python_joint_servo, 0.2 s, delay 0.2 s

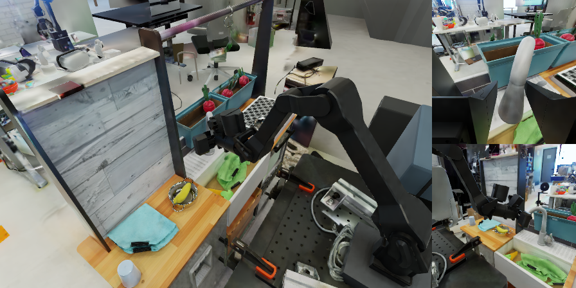R joints -11 140 69 48 11 4, 563 -140 168, 86 -35 -37, -38 -92 0, 37. Camera 164 368 676, 45 -61 -65, -80 -59 0
arm.servo_j([-0.187, 2.440, 1.208, 0.842, 0.189, 0.078])
arm.gripper.move(0.037)

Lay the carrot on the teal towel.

arm.servo_j([-0.212, 2.354, 1.049, 0.921, 0.140, 0.022])
arm.gripper.move(0.034)
